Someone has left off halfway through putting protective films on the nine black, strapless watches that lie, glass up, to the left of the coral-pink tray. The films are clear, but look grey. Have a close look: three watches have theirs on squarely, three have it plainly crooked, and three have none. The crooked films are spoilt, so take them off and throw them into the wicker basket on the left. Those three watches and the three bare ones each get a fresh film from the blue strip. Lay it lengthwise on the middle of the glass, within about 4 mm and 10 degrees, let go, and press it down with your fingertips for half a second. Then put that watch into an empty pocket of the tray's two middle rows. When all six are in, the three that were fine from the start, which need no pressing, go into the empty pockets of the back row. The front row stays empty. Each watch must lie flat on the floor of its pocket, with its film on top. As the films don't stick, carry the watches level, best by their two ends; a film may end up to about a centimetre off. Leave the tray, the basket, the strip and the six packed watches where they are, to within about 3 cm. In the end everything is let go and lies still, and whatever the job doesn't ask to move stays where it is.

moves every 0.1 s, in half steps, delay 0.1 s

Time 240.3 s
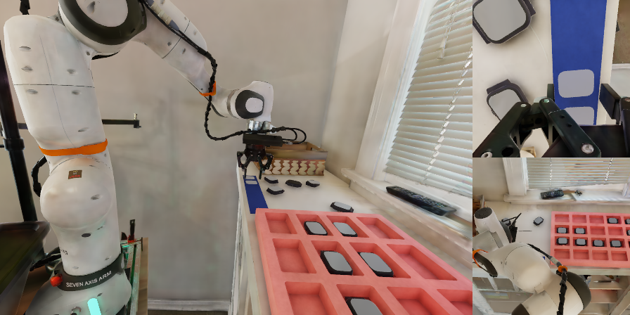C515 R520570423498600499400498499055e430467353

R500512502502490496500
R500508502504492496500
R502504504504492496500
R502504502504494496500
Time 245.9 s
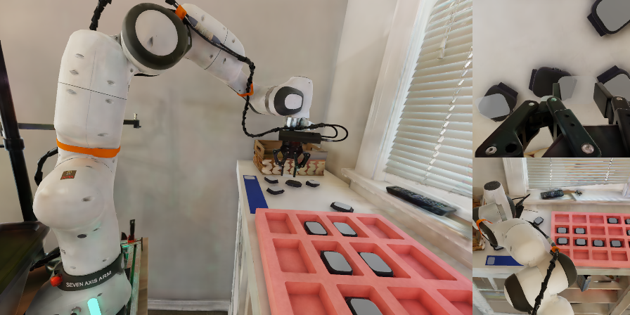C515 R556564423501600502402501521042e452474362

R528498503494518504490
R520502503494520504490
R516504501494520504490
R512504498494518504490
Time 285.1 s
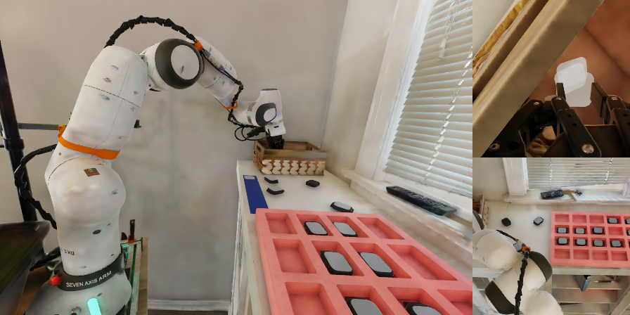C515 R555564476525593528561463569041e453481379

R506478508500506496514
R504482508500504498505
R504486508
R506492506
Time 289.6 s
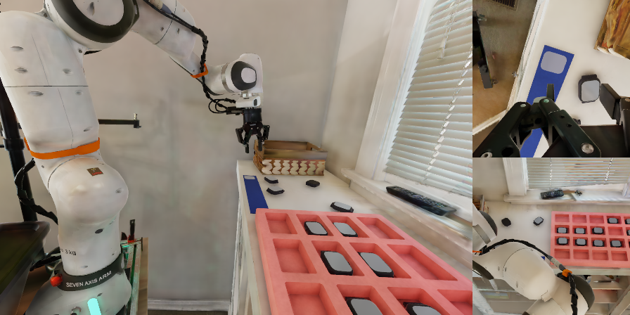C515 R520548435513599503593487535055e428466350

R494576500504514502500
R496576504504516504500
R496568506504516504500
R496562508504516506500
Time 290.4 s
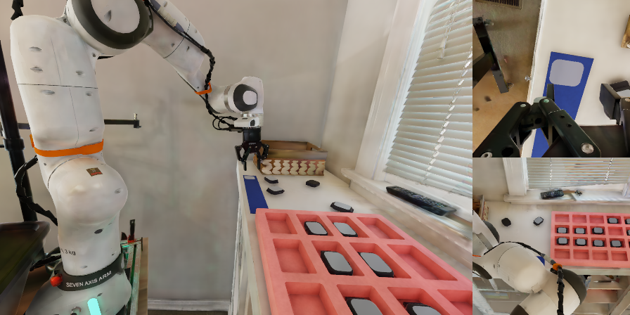C515 R520565434509600498597492521055e432467355

R492530512508514506500
R494528514508518508500
R494524514510520510500
R494520514510520510500
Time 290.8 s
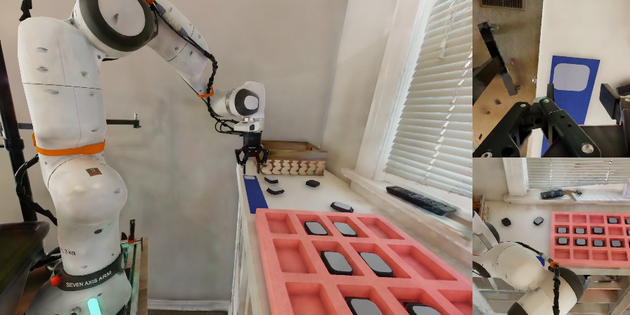C515 R519569434504600497599496512055e434468357

R496516514508518508500
R498514514508516508500
R496508514506512506500
R496504514506508506500
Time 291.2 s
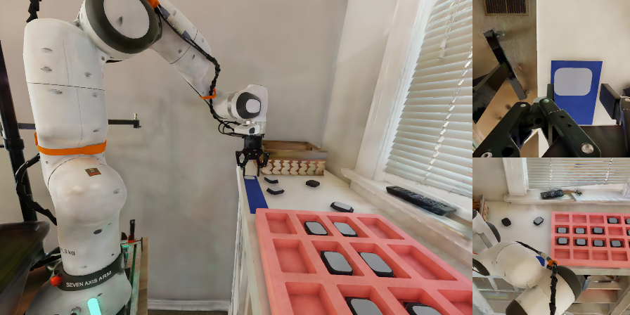C515 R519571434502600498600498506055e435468358

R494502512506504504500
R494500512506504504500
R492500510506502504500
R494500508506502504500
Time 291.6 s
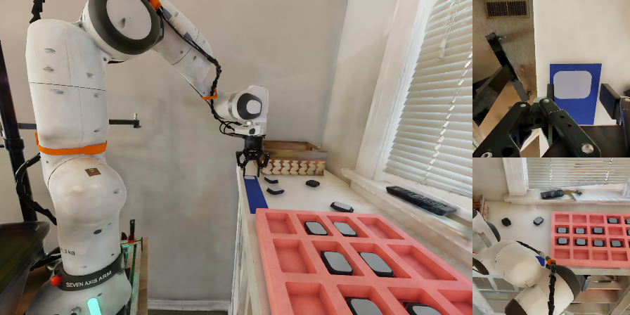C515 R519572435501600499600500503055e435468358

R496500506
hold
hold
hold
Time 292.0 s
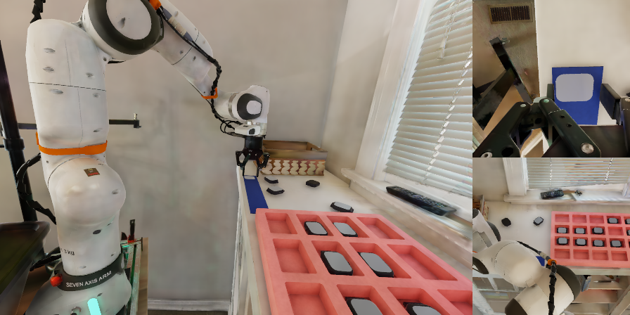C515 R519572435499600500600501502055e435468358

hold
hold
hold
hold
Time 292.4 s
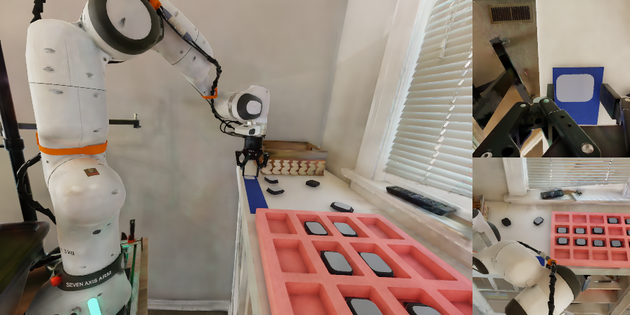C515 R519572435499600500600501503055e435468358

R500506502500498498500
R500510506
R500514506
R502518504
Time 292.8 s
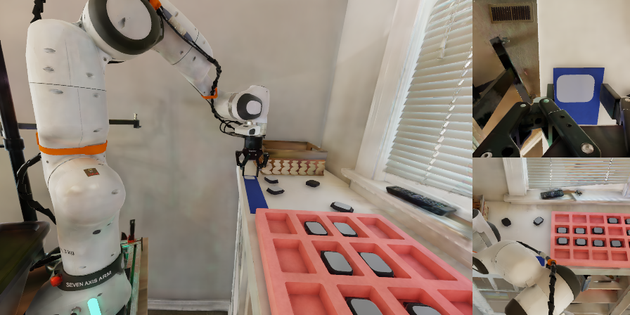C515 R519572436499600500600501503055e436468358

R502518502
R502518500
R502514500
R500510500
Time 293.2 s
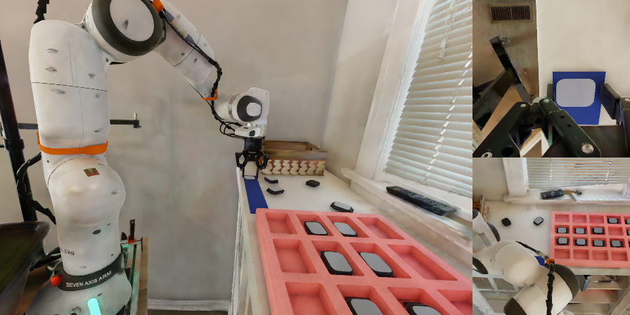C515 R519574436499600500600501503055e436469359

R500508500500498498460
R500508500500498498460
R498510498500498498460
R492512498498498500460
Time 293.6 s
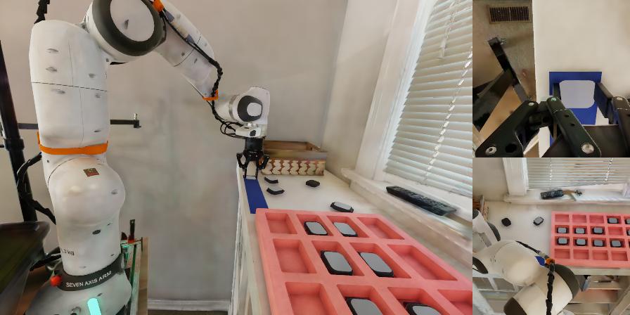C515 R520573436500600501600500504042e436469359

R492512498498500500460
R492512498498500500460
R492512498
R492512498
R492512498
R492512498
R492496498
R492480498
R496454498498494500490
R500430496498488500490
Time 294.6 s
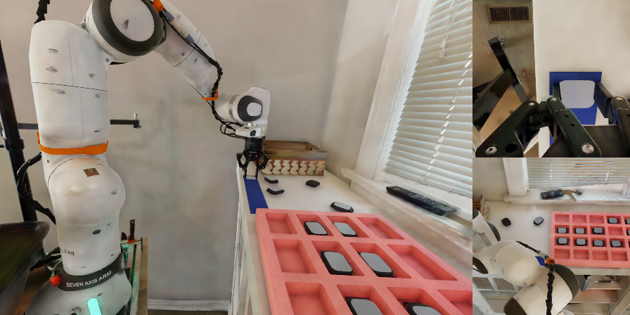C515 R519573437500600501600500505042e436469359

R530424491498482500490
R561428482500478500490
R565446480498482500490
R581466477498484500490
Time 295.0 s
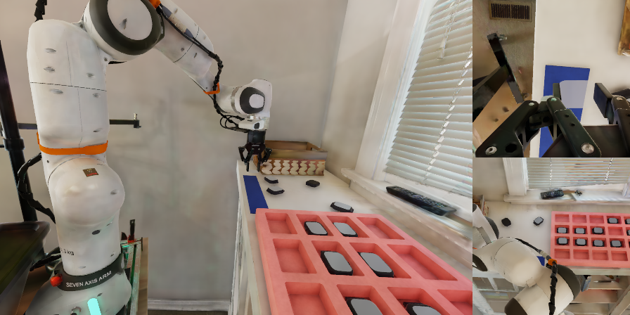C515 R524564436500600502599500515042e437469359

R591482479496484502490
R603490481496484502490
R582494487496488502490
R584492489498488502490
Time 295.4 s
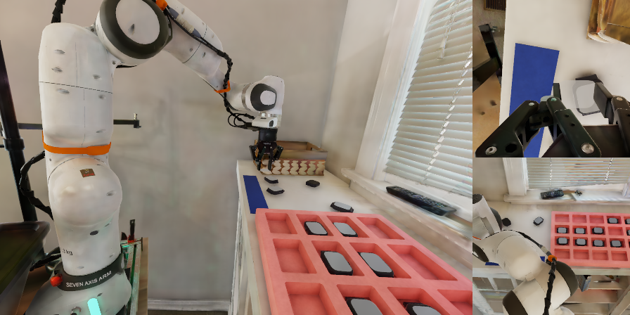C515 R536563433501600501597499523042e442471362

R586490491498486502490
R596486489498484504490
R578486490498488504490
R582488489498488504490
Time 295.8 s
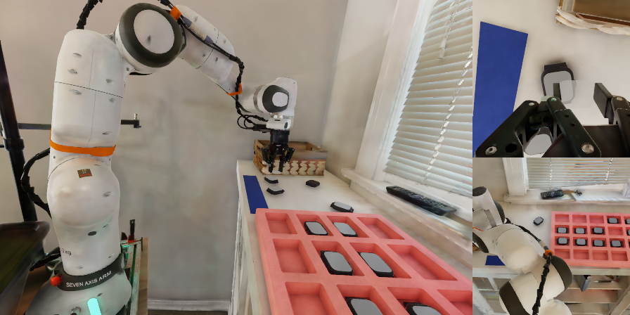C515 R547563431501600501595499530042e448474365

R588488489498486502490
R598488487498484502490
R578488490498490502490
R582488491498488504490
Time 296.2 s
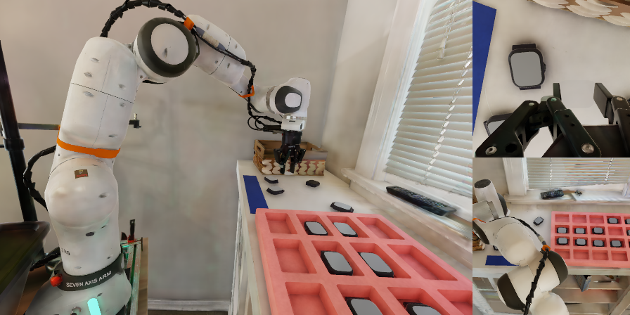C515 R557563429501600501593499537042e455478368

R586488491498486504490
R596488489498486502490
R582488491498488502490
R574494492498486502490
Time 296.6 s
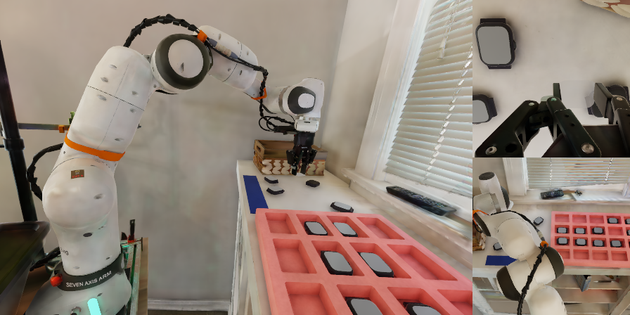C515 R570563427501600501590499544042e463484371

R564496494498486502490
R558496496498486502490
R544494495498488502490
R536498497498488502490
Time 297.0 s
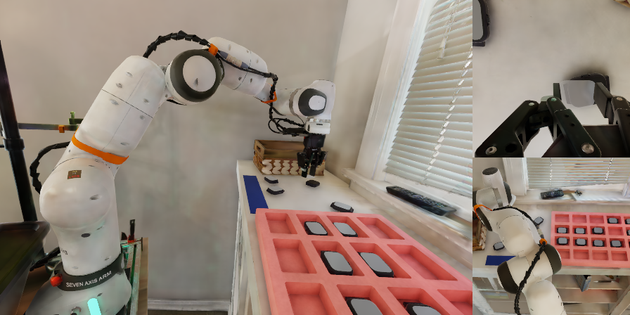C515 R578565426500600501586499550042e470490373

R528502499498486502490
R522504499498486502490
R518504499498488502490
R512504498498484502490
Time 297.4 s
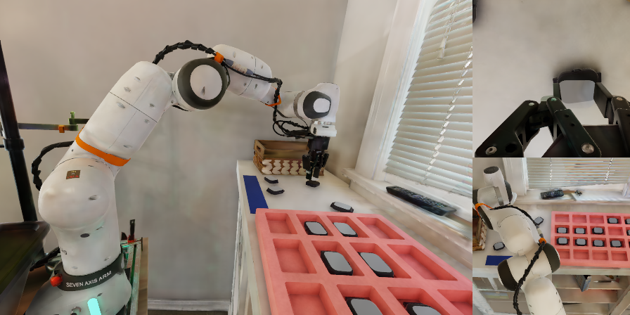C515 R581567426500600501583499556042e473493374

R508504498500482502490
R506500498500484502490
R506498498500486500490
R506498498500488500490
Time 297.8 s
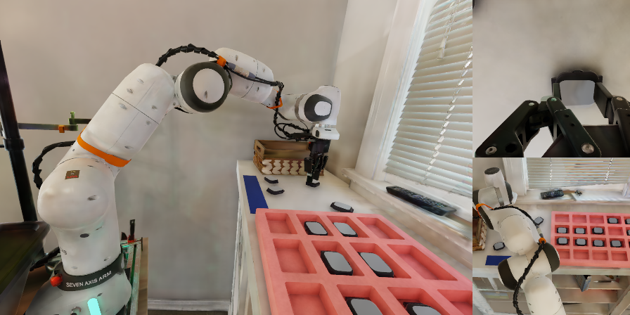C515 R582569426499600501578500563042e474494374

R506496498498492500490
R506494498
R506494498
R508492498
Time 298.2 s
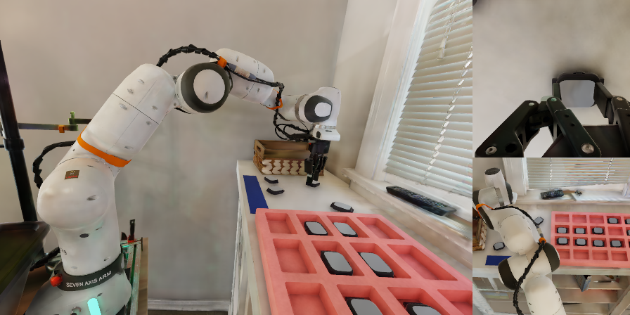C515 R581570426499600501575501566042e474495374

R508490498
R506492496
R504494496
R500496494
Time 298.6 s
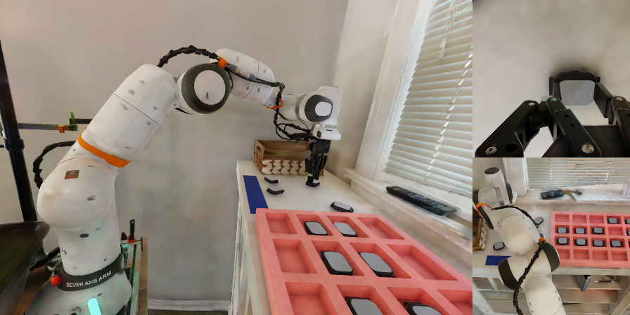C515 R582569427500600501575500566042e474495375

R500498496
R500500496
hold
hold
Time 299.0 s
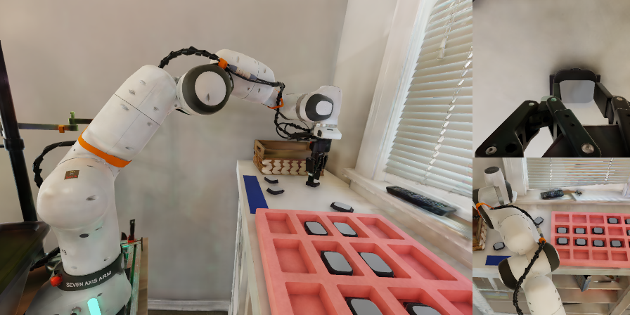C515 R583568426499600500575501566042e475496375

hold
hold
R496500504
R492502510
R492502508
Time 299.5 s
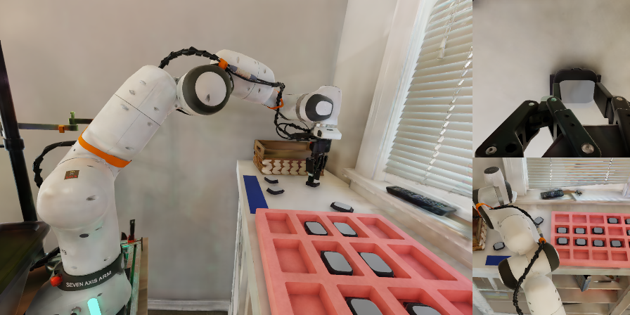C515 R582569426499600500575501566042e475496375

R494504506
R496506502
R496508502
R496510500
R496510500
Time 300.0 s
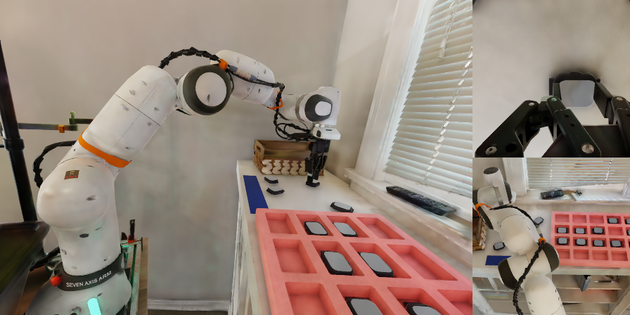C515 R582569427499600500575501566042e475496375

R496510500
R496508502
R496506502
R496504502
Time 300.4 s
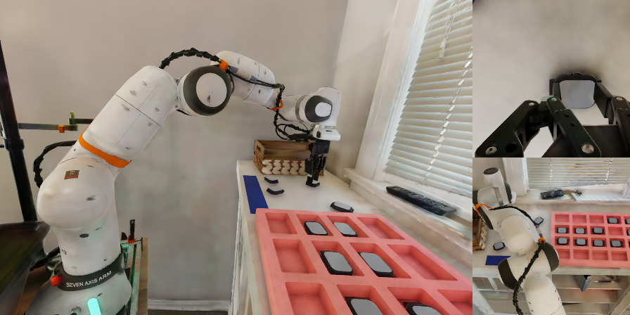C515 R582570427499600500575501566042e475496375

R498504500
R498504500
R498504500
R498504500
R498504500
R498504500
R498502500
R498502500
hold
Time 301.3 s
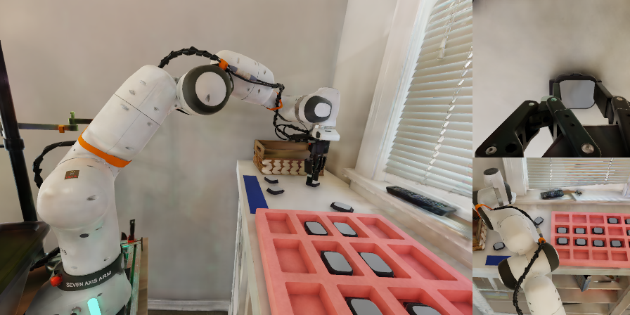C515 R582570427499600500575501566042e475495375

hold
hold
hold
hold
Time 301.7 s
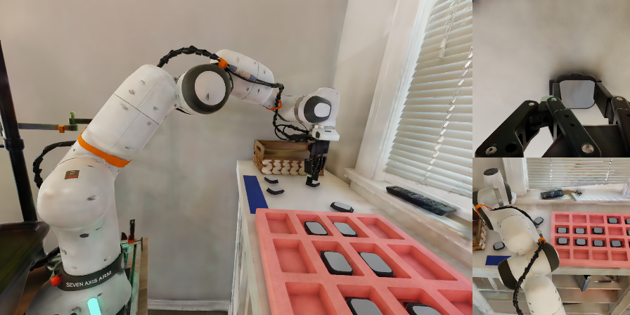C515 R582570427500600500575500566042e474495375

hold
hold
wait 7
R498502500500500500517
R498502500500500500517
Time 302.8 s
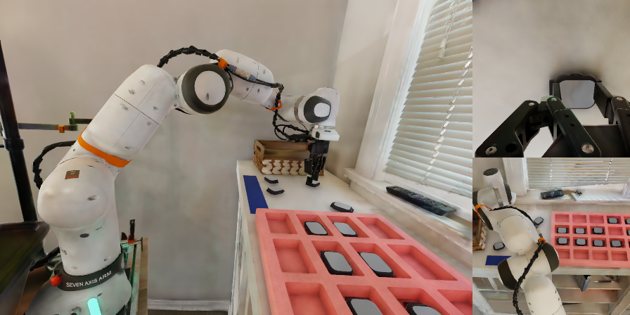C515 R582570427500600500575500566042e474495375

R498502500502500500517
R500500500502500500511
R504492502
R506488502
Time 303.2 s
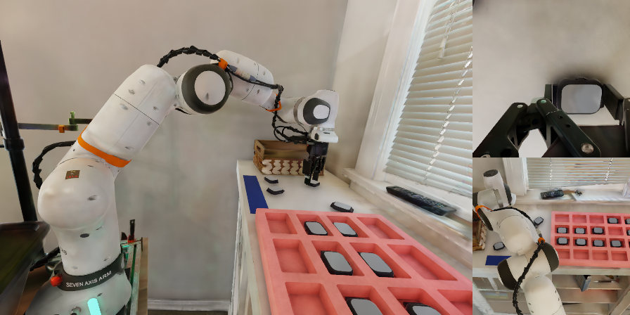C515 R581572427499600499575502566059e474495375

R506488502
R506488502
R504490502
R502492502
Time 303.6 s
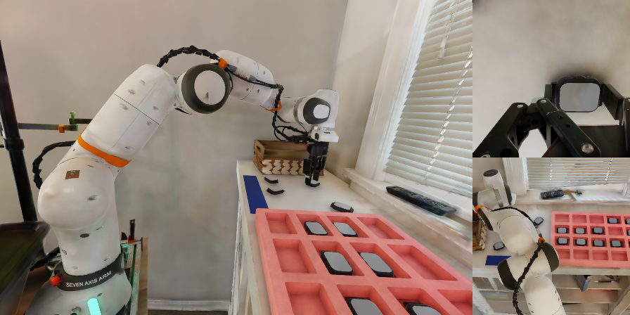C515 R581571427500600500575501566059e474495375

R502494502
hold
R502494500
R502488500
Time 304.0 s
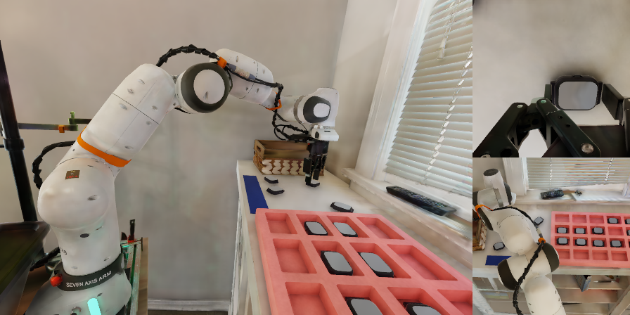C515 R581570427500600500576500565059e474495375

R502482500
R500478500
R500480494
R500484490
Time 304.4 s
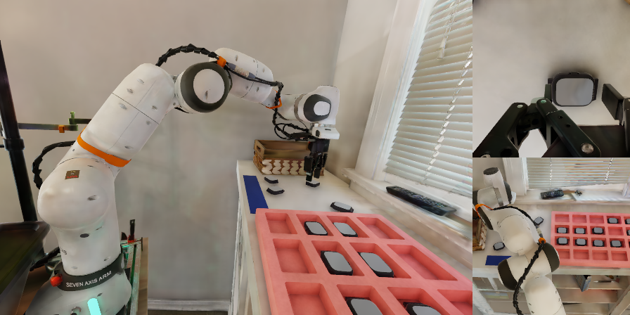C515 R582568428501600501576498565059e474494375

R500490490498500504460
R500494492498500504460
R498500496498498504460
R496504498498498504460
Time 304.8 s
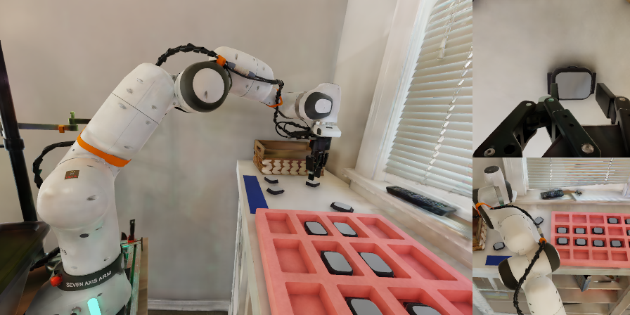C515 R583566427502600501576498565037e474494374

R496510498498498504463
R496516498498498504472
R496522498498498504481
R496528498498498504490
